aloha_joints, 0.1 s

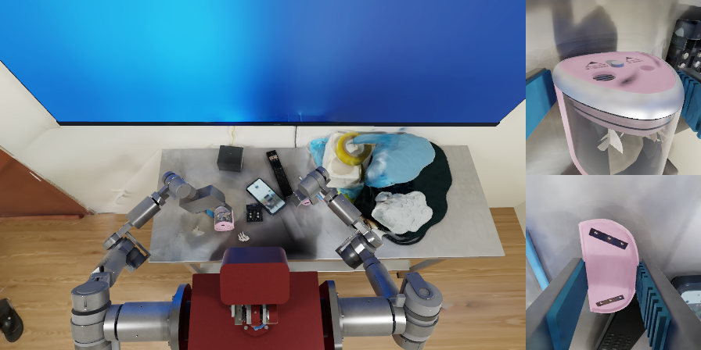R joints 146 -95 39 51 37 -88 6, 472 -196 49, 12 8 -99, -58 81 0, 32. L joints -122 -81 140 -77 -53 77 -47, 415 141 58, -7 -46 -88, 10 -89 45, 73. Camera -36 -6 1311, 44 -2 -90, -2 -100 1
[-2.136, -1.415, 2.440, -1.351, -0.919, 1.346, -0.828, 0.99, 2.553, -1.665, 0.686, 0.897, 0.642, -1.531, 0.105, 0.43]

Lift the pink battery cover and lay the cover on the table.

[-2.163, -1.394, 2.521, -1.378, -0.897, 1.330, -0.803, 0.44, 2.553, -1.665, 0.686, 0.897, 0.642, -1.531, 0.105, 0.35]
